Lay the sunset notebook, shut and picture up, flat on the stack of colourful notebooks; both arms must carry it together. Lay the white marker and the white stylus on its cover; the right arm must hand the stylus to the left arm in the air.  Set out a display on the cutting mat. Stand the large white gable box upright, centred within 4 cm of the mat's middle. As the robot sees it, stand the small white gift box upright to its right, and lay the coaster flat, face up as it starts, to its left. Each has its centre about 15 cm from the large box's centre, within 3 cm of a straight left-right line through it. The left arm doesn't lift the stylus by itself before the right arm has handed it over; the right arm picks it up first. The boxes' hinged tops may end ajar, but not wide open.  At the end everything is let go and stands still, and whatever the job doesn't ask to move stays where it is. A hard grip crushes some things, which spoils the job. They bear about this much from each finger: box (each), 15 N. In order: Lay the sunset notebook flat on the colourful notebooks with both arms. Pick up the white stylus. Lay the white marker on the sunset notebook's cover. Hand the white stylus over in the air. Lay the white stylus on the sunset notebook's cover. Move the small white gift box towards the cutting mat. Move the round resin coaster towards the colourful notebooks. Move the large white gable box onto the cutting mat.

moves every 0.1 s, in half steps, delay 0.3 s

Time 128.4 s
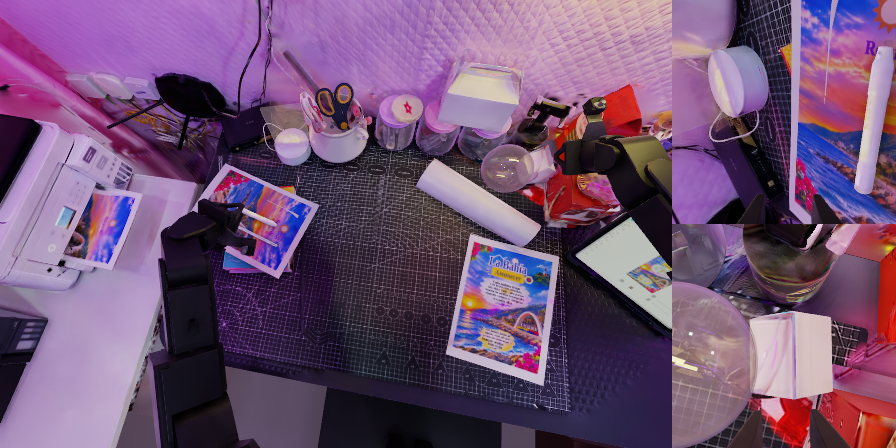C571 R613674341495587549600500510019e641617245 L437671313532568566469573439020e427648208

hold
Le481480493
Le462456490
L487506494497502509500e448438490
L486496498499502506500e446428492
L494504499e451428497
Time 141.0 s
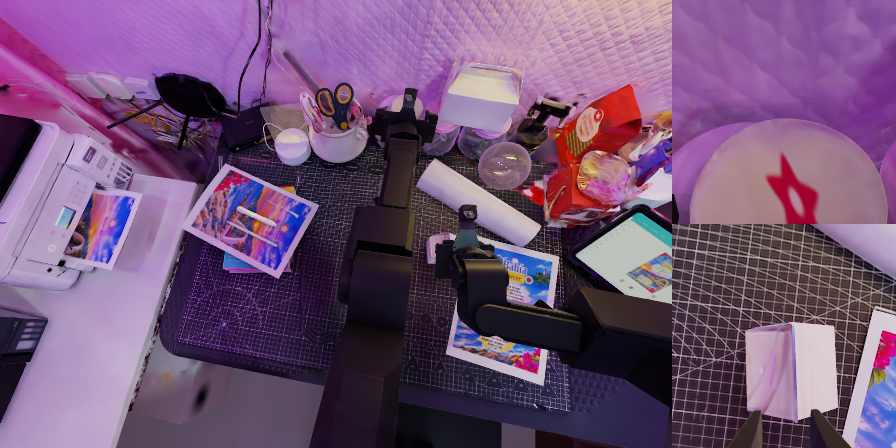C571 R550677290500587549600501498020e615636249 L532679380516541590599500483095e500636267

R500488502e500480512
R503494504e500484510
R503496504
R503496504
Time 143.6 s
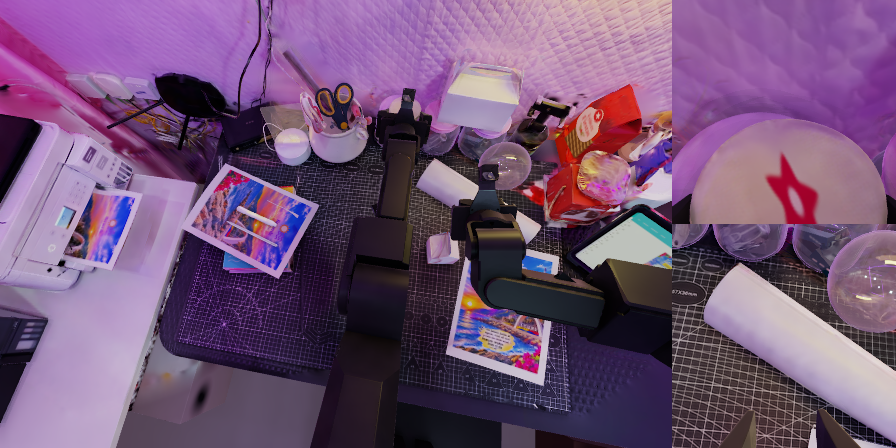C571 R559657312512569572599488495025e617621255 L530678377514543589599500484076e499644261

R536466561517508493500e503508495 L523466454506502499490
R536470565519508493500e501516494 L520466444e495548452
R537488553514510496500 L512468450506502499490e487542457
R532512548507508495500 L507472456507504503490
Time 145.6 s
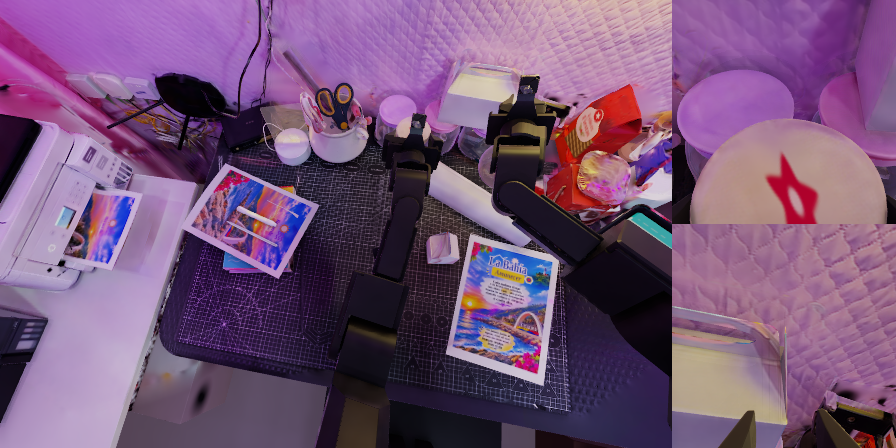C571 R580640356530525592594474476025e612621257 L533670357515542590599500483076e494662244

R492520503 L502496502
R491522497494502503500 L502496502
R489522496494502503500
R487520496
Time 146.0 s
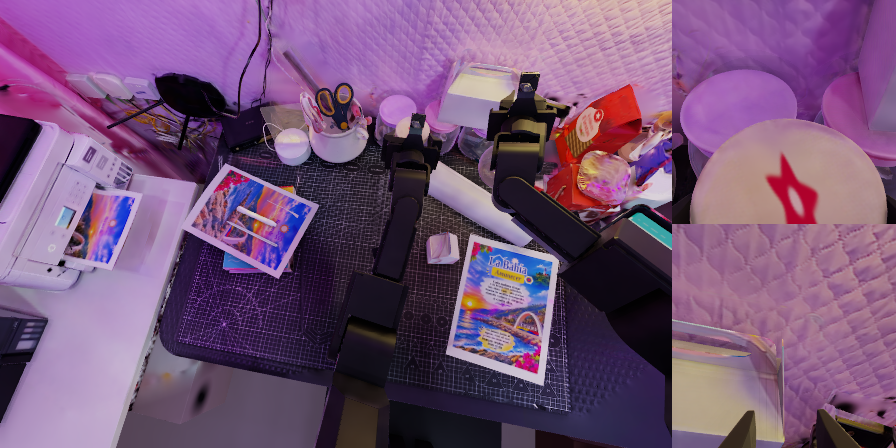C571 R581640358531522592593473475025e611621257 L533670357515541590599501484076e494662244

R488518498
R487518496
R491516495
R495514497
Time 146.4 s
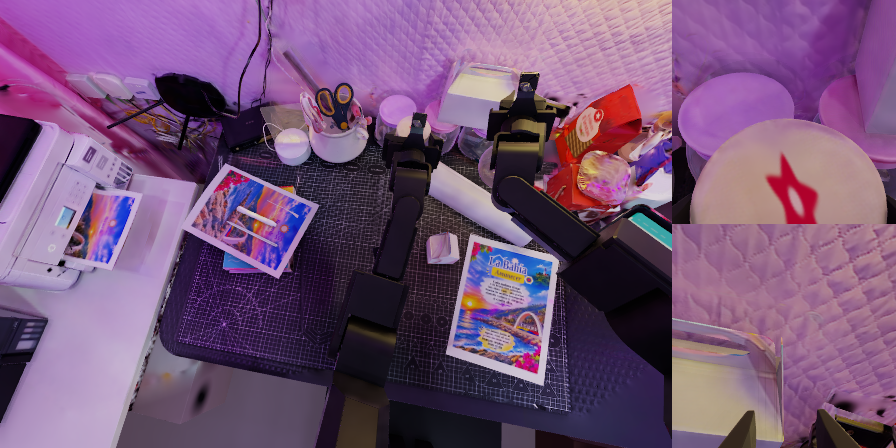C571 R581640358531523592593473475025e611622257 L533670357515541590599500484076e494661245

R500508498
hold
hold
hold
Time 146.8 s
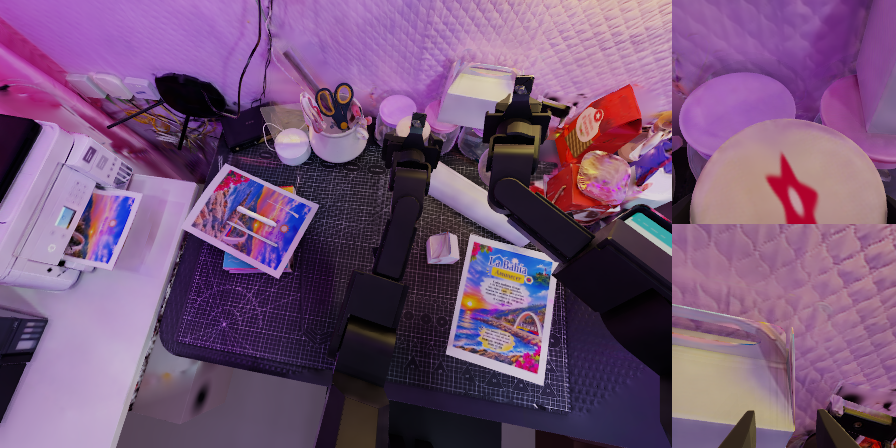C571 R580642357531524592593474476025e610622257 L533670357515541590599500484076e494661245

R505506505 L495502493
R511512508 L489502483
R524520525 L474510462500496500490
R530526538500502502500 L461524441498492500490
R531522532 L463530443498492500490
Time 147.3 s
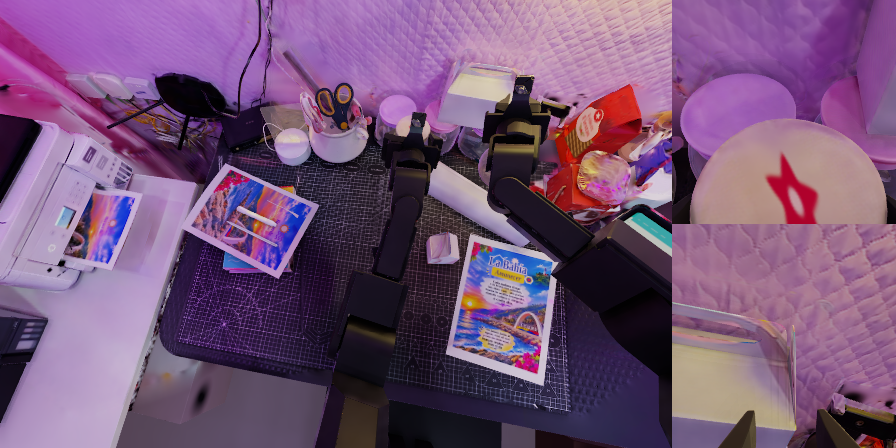C571 R581643358531525592593474476025e609623257 L533668357515540590599500484076e493663243

R526512526 L460526448500492500490
R518502528 L454520450502492502490
R514498526 L450518453502492502490e468524452
R514486528 L443532448498490500490
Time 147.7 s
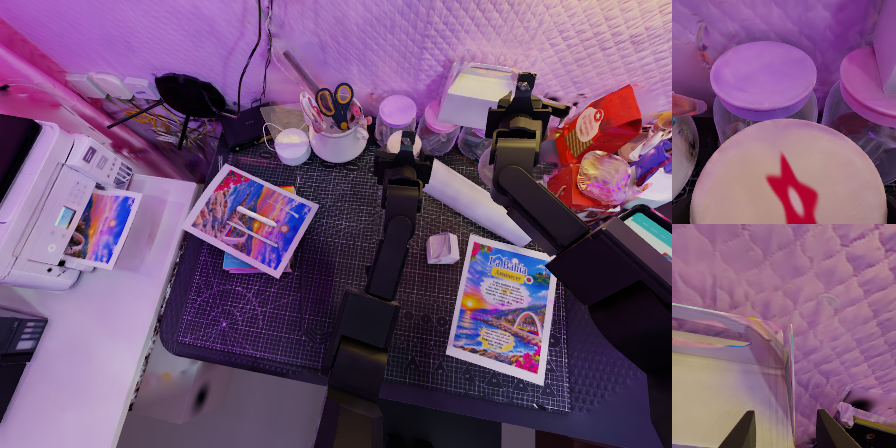C571 R584648364530526592594475476025e606623258 L527672347512542590599499488076e489668235

R517480530 L447532445498490500490
R518478528 L461526447500492500490
R515484520 L457530446498492500490
R516488514 L443528446498490500490
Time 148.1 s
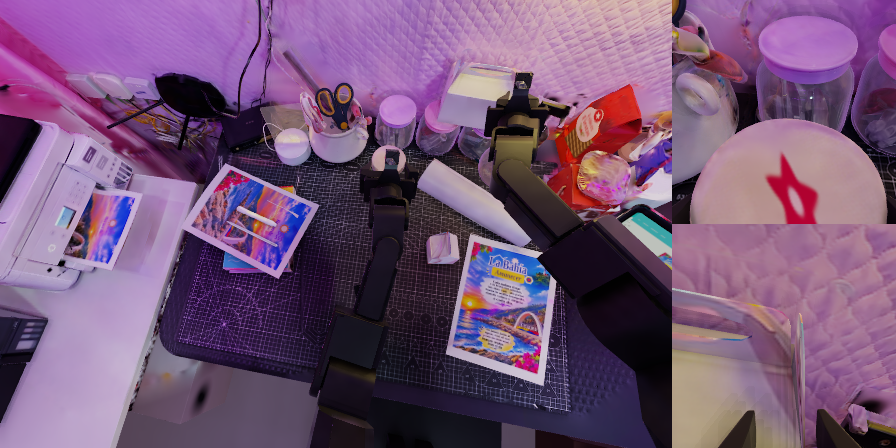C571 R585651368530526592594475476025e602622259 L518676338506541591600501493076e484672226

R518490509 L442526450500490500490
R517490507 L445528448500490500490
R517490505 L447528445500490500490
R517488505 L450526449498490500490
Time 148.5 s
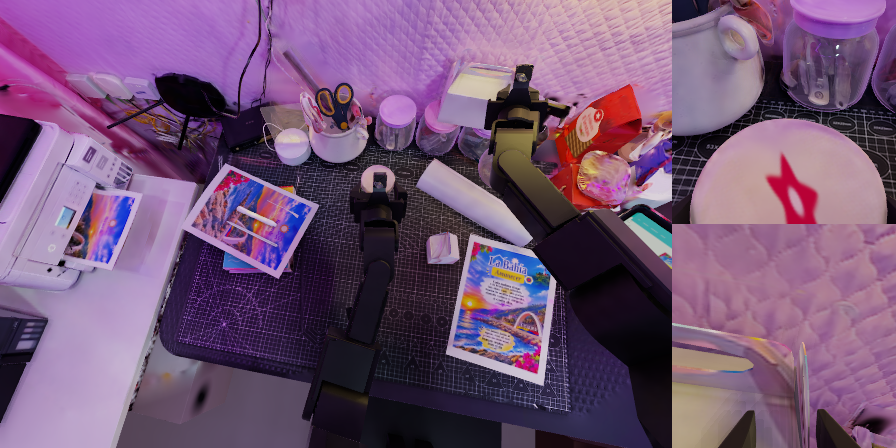C571 R585650370530525592594475476025e599619260 L510681329502541591600500498076e480675215

R517490505500502498481 L445530448498490500490
R517490505500502498481 L445526446500490500490
R517488505502502498492 L447528445498490500490
R513484506 L447532445498490500490
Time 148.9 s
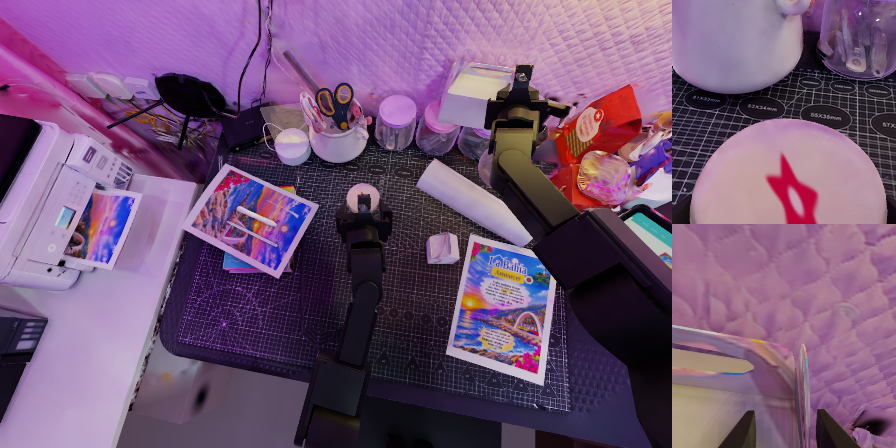C571 R585650370530526592594475476014e599619260 L503685320497541591600500503076e477677205

R511484504 L445526446500488500490
R509484505 L447528445498490500490
R507474503 L447532447498490500490
R506464501 L441534448498490502490
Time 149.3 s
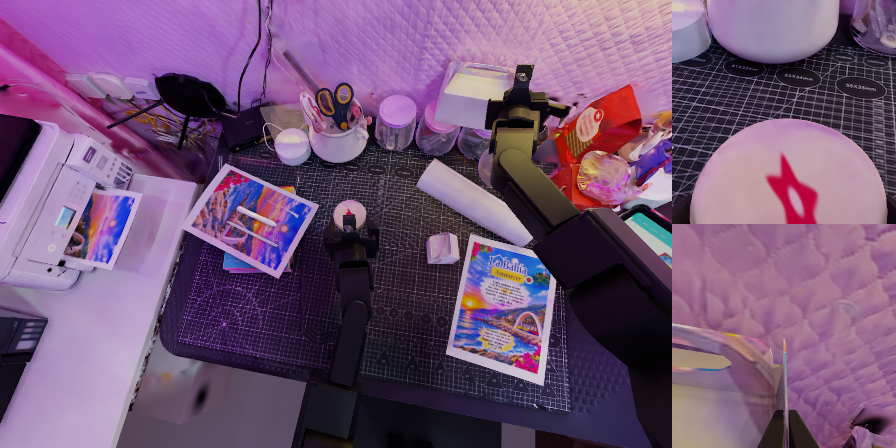C571 R586651370530526592594475476002e599619260 L494689311492540591600500509076e474678194

R508460501 L446534452496490501490
R500460500506496497500 L445542456496490503490
R492460499506496497500 L445546460500490502490
R490466502506496499500e513484504 L454546467496492501490
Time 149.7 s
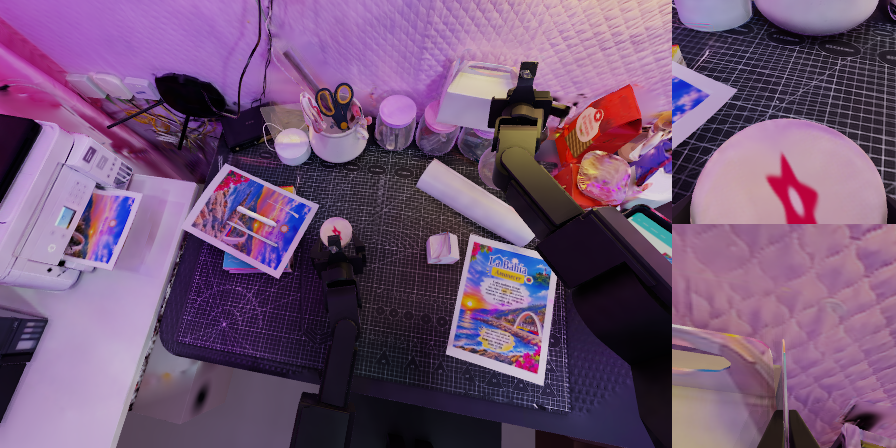C571 R588649370532528590593475474002e600618260 L486695302487542590599500514076e471677185

R490472504506496499500e509484505 L465550473492494501490
R496476503505496495500 L479544485496496501490
R500482502505498495500 L484544488
R500484502 L486544486494498501490
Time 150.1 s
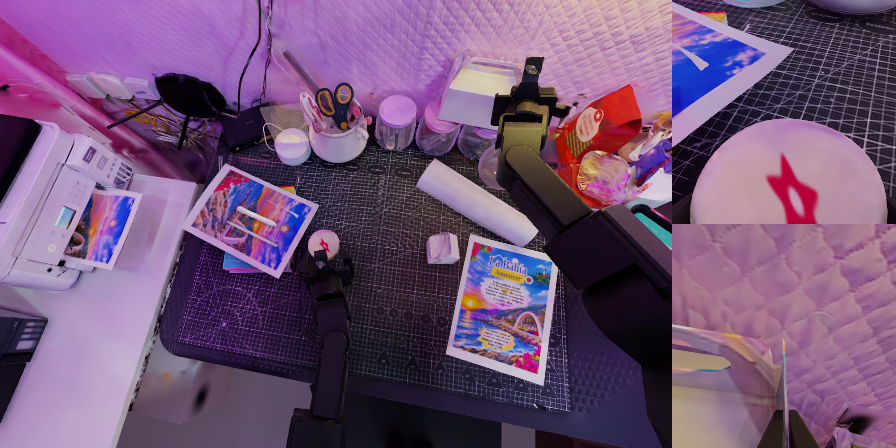C571 R587647369532528591594476475002e602617260 L479700298484539590598499518076e470676180

R498486502 L490534487494498501490
R498488502 L488528490e513502492
R500490502 L490522489e513502492
R500494500 L486520490
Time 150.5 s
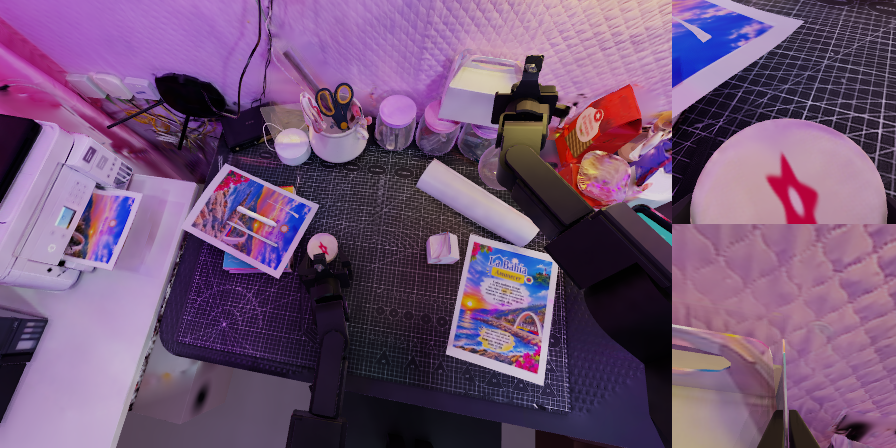C571 R587645369532527591594475475002e603616260 L479704297484540590598500518076e469676180

L496514488498496500516
L496508486496496501516
L499488478496498501513
L498468472
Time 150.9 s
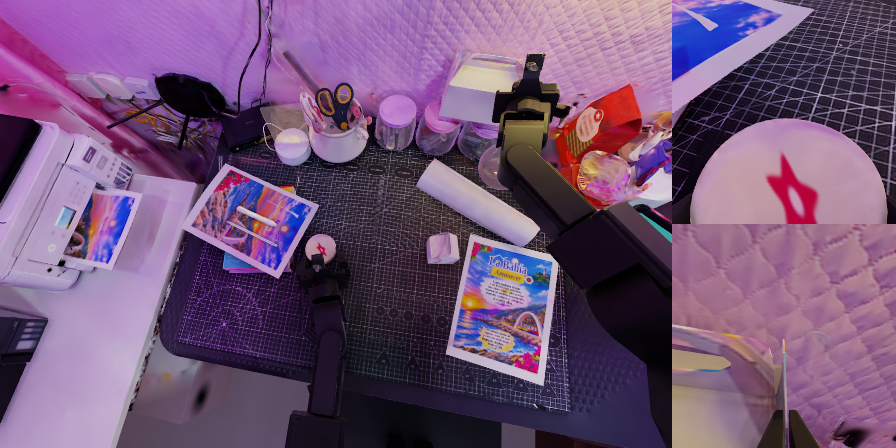C571 R587644370531525591593475475002e603616260 L477705297484540590598500518077e469676179

L494446462500502500500
L487440457498506500500
L482440460498506502500
L466438463499506504500
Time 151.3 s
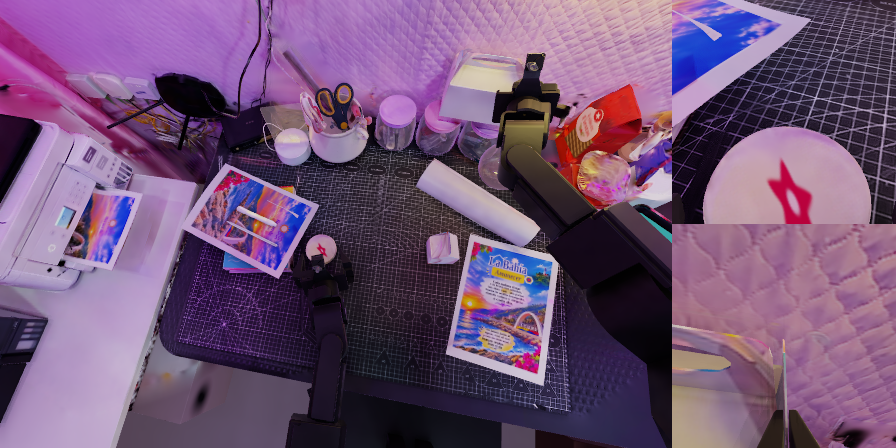C571 R587644370531525591593475475002e603616260 L478700294485542589599499517090e468675176

L465440459496510501500
L466454463498508502500
L450460465499510504500
L448472464494514501500
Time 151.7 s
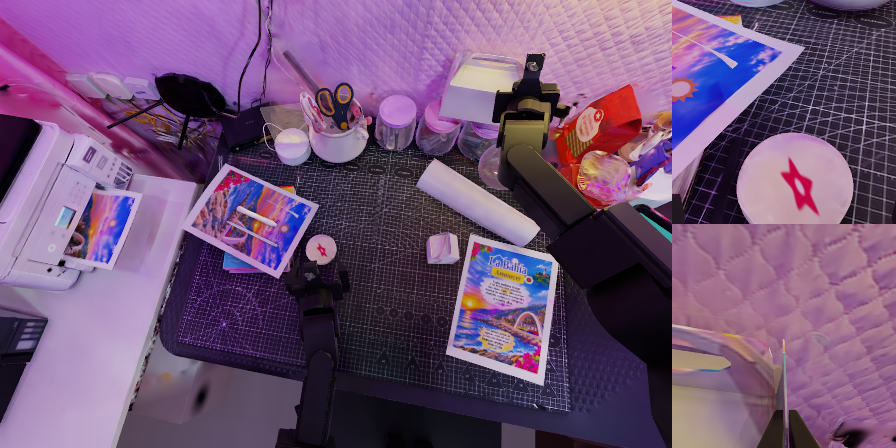C571 R587644370531525591593475475002e603616260 L476689287492545589599499510090e461672170

L433472460493512507500
L455484473495506505500
L466488479497506505500
L468490479496508501500
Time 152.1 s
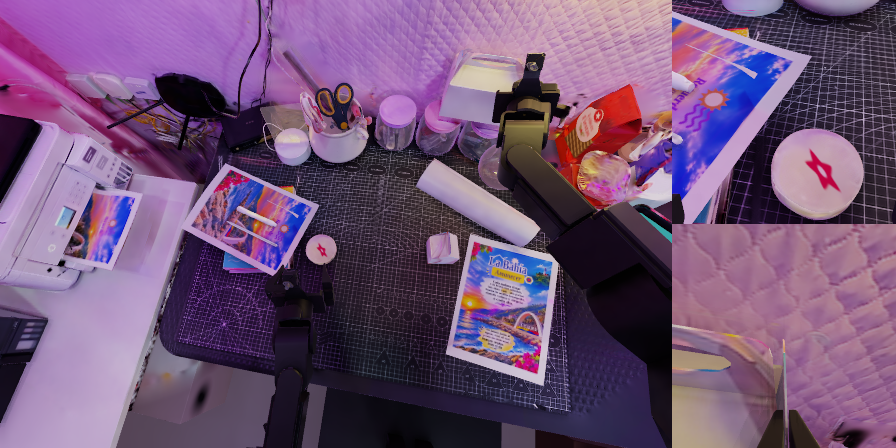C571 R587644370531525592593475475002e603616260 L468682281500547588600499500090e450665165

L458490476495504505500
Re501490504 L463492481497502505500e479476479
Re501490504 L477494483498504500500
R500494502 L475498482496502503500
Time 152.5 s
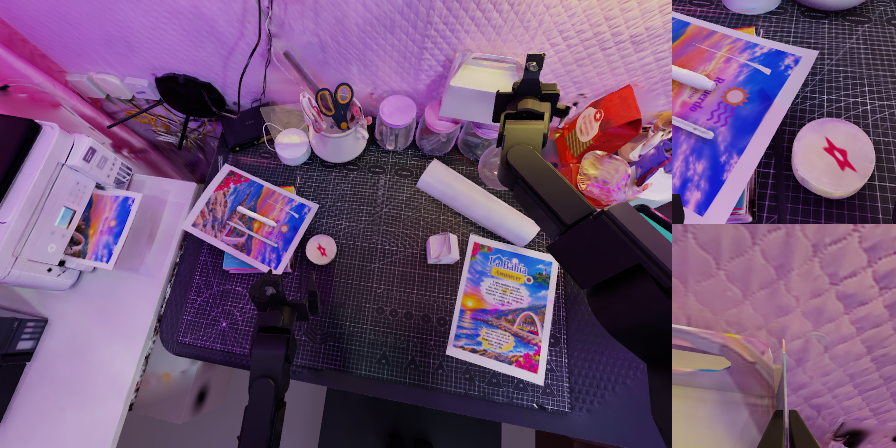C571 R587644370531525592593475475002e603616260 L463679279504549587600500495090e443659161

R503490504 L473498484
R502494502 L482498489498500502500
L482498487498502500500
L479498485496504501500
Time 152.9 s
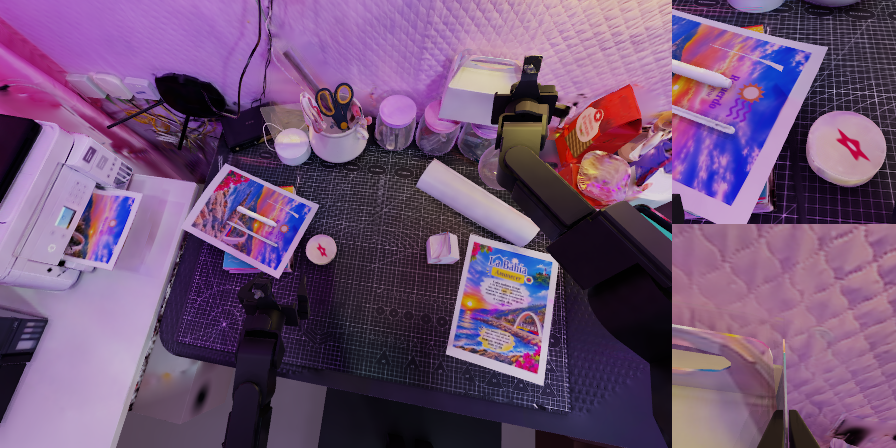C571 R587644369531525592593474475002e603615261 L460677277507549587600500492090e439656159

L476498488
L483502493
L491504491
L491506491
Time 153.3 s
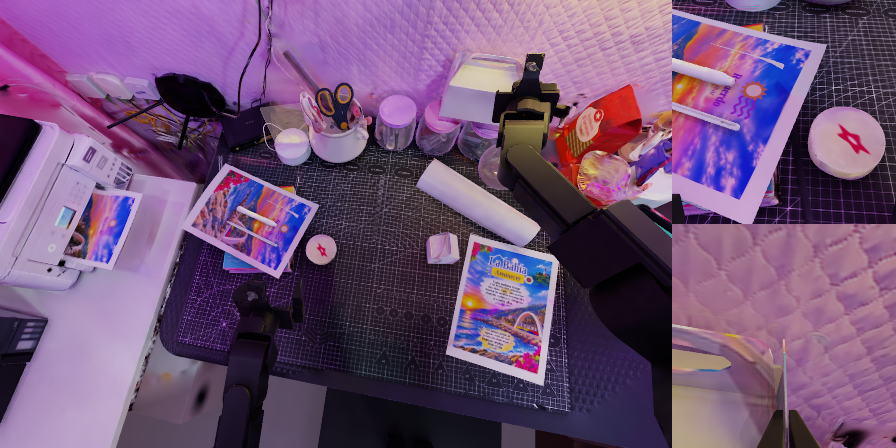C571 R587644369531525591593475475002e603615261 L458676276510550586599500489090e437653159

L491506491
L491506491
L493504493
L495502497
hold
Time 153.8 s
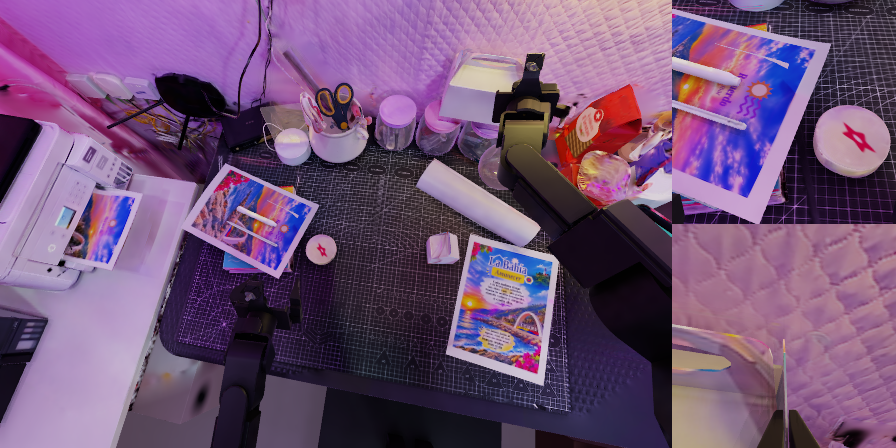C571 R587644369531525591593475475002e603615261 L457676275509551586599500490090e436653158

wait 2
R495500493
R488500486500498500500
R469504466498494500500
R453510447498494500500
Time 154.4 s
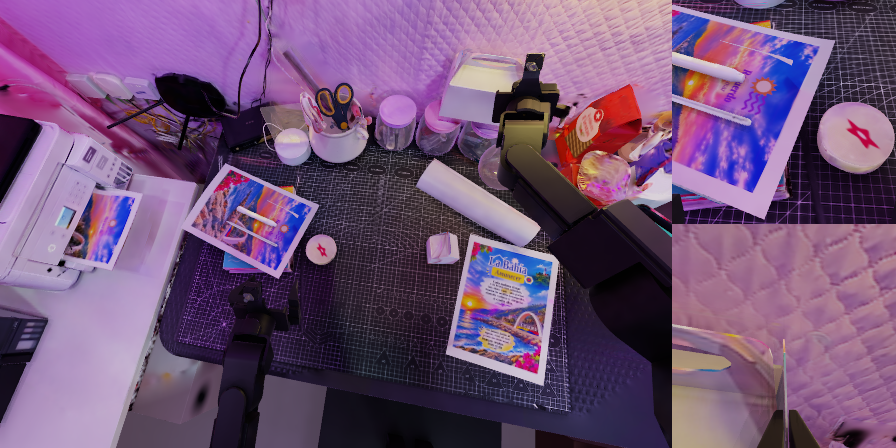C571 R587643369532525591593475474002e604615261 L457676275509551586599500490090e436652158

R448516449500490500500
R439528445498488500500
R442524440496492501500
R447518445498492500500
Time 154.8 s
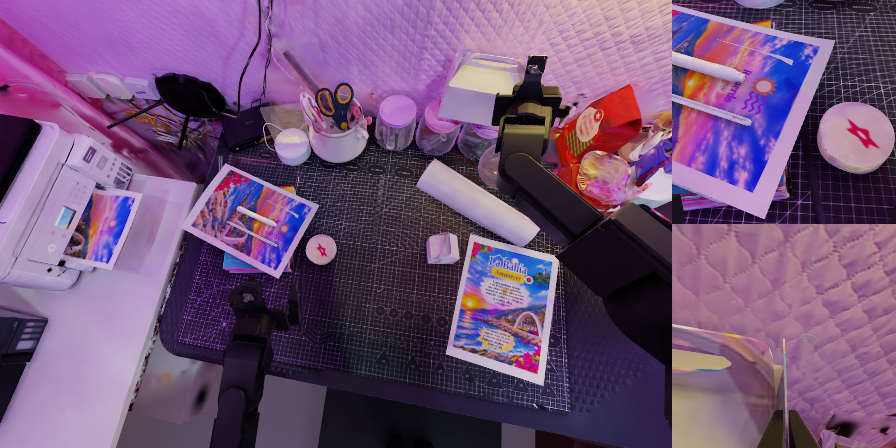C571 R582640363530523592594475476002e608616260 L457676275509551586599500490090e436652158

R445520444500490500500
R444528438498492500500
R451534443496492501500
R449534445496490501500
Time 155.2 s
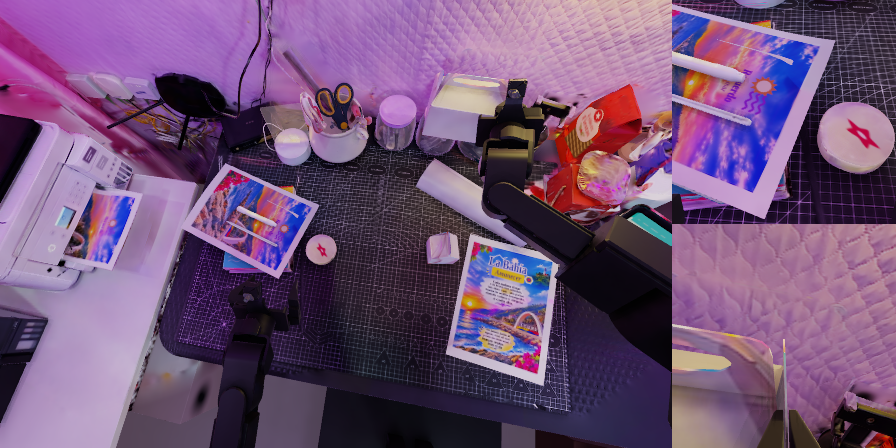C571 R573640353528523593594475478002e610619258 L457676275509551586599500490090e436652158

R450534441498492500500
R453536445498494500500
R449542443496492501500
R442538440496492501500
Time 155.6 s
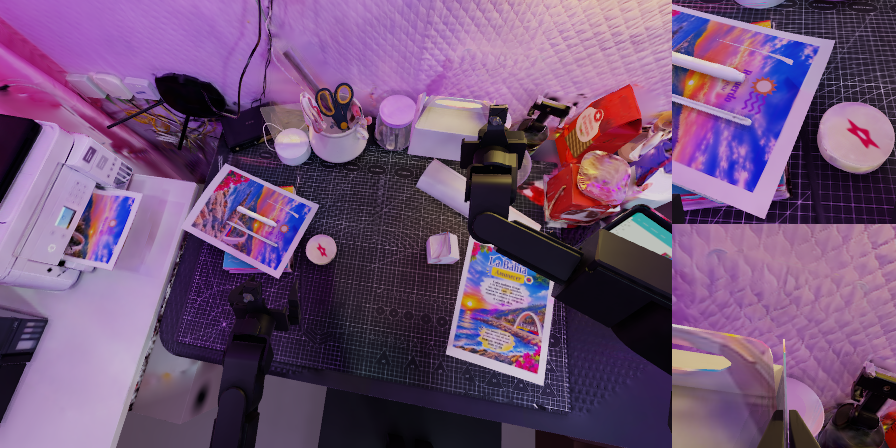C571 R565643343524523594595476482002e610622257 L457676275509551586599500490090e436652158

R443534444496492501500
R434532441498490500500e472538488
R427532436498490502500e467544485
R432542440493492505500
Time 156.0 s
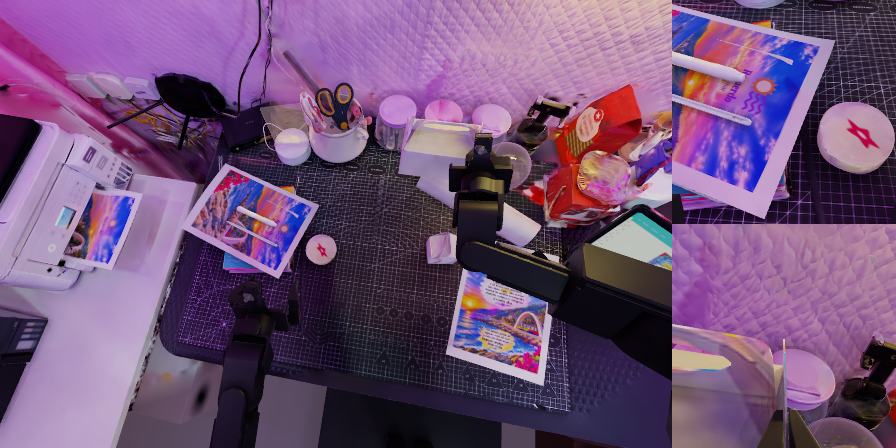C571 R560648333523524594595475483002e608625256 L457676275509551586599500490090e436652158

R434536439496490501500
R434524441500490502500
R437528443498490502500e466544479
R434532437496492503500e463554473
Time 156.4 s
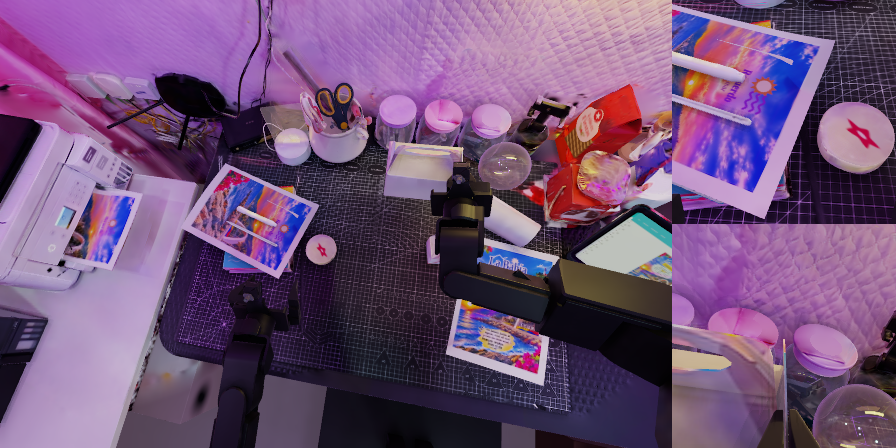C571 R551652324520523595596474486002e604630254 L457676275509551586599500490090e436652158

R439544434491496505500
R443528444496494503500
R445530444498490500500e469548470
R450538439500490500500e477566455
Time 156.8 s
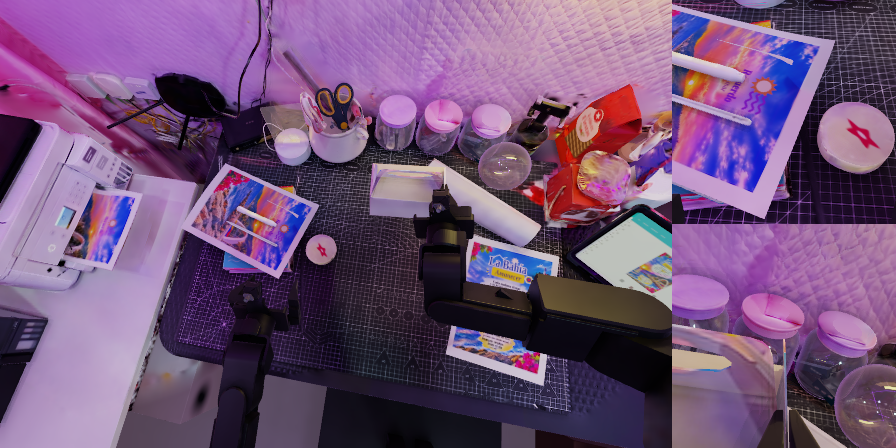C571 R542656313517524596596475489002e599636252 L457676275509551586599500490090e436652158

R464558439491498507500
R467554442494496503500
R465546445498494502500e483566444
R472550450498494502500e490576433
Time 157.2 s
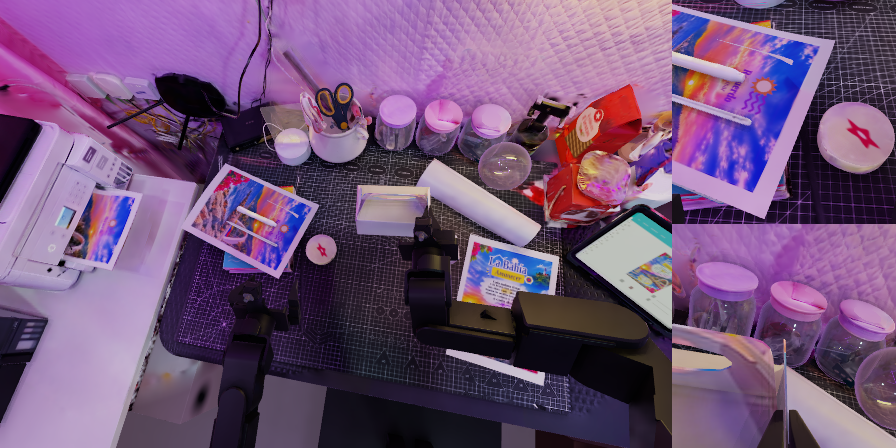C571 R536662303513524596597475494002e596643247 L457676275509551586599500490090e436652158

R484568450489500506500
R489548467494500503500
R492532489e492542451
R492538489e491548443
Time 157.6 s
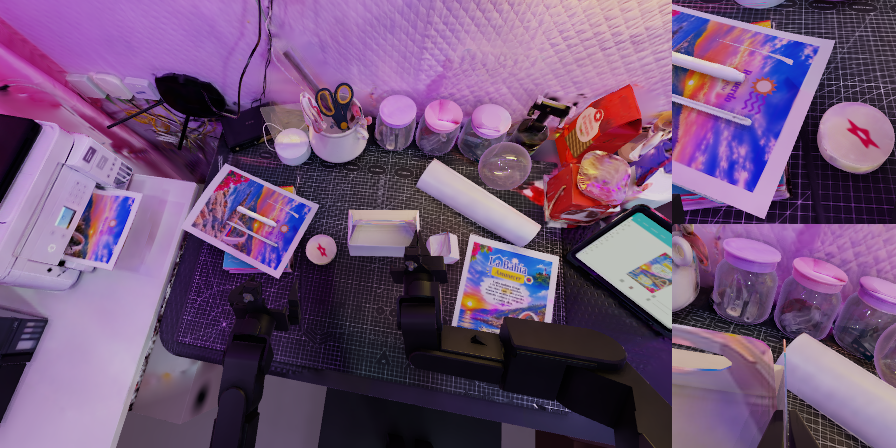C571 R531671294508524597597475498002e594654238 L457676275509551586599500490090e436652158

R500548484492506501500
R497536492494504499500
R494522499
R491516497e487524468
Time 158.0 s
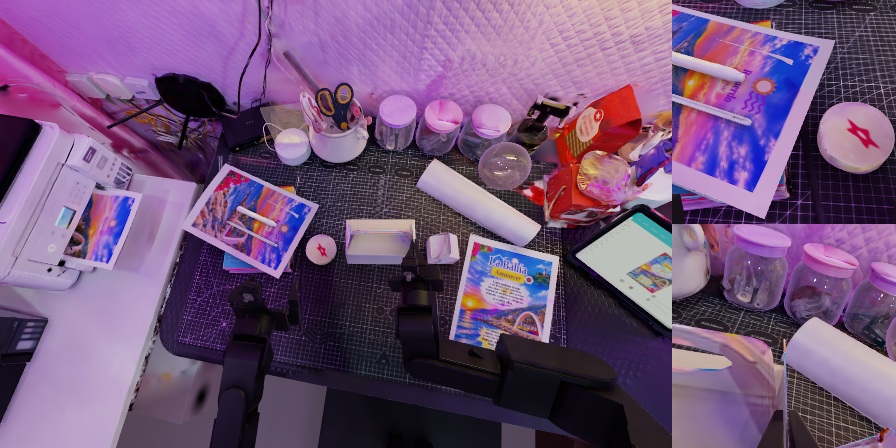C571 R531675292507523597597476498002e594660231 L457676275509551586599500490090e436652158

R489514496e489524469
R494518489494504503500
R492512489496500503523
R490508485498500502523
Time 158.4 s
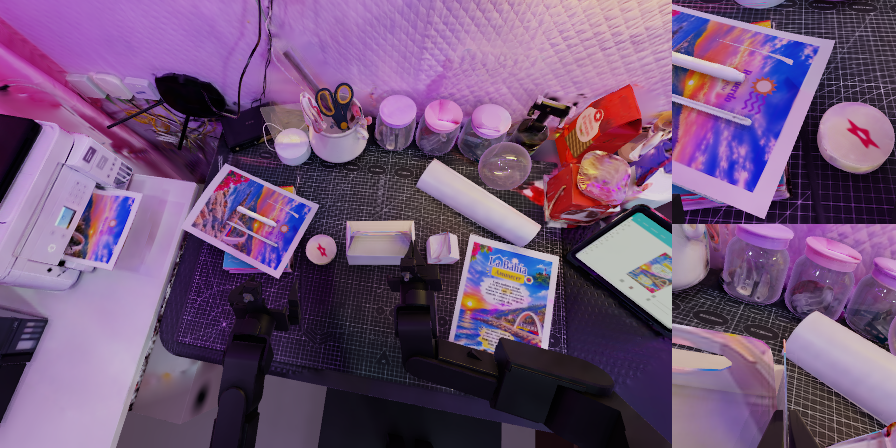C571 R531676294508523597597475498002e593662229 L457676275509551586599500490090e436652158

R491506469496500501514
R489504455
R493492442495500505500e503528457
R505484439493500507500e514534447
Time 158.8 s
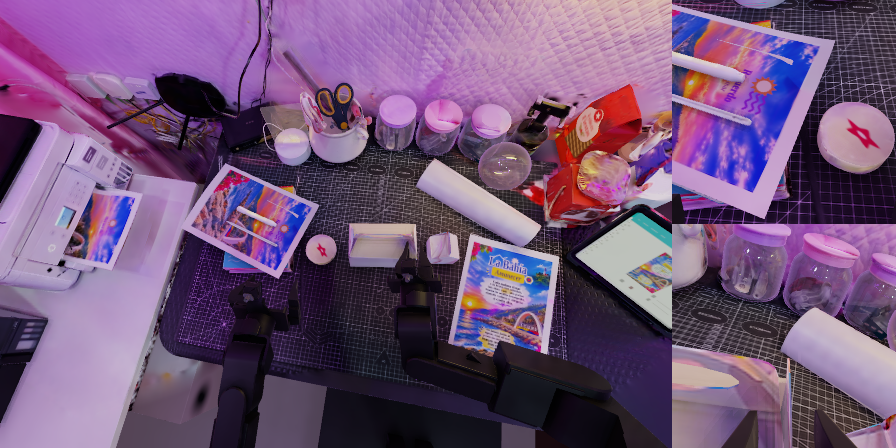C571 R531676293509522597597475497024e593664226 L457676275509551586599500490090e436652158

R537472440486504514500
R559448450488504516500
R567440459489506522500
R560448458490504524500
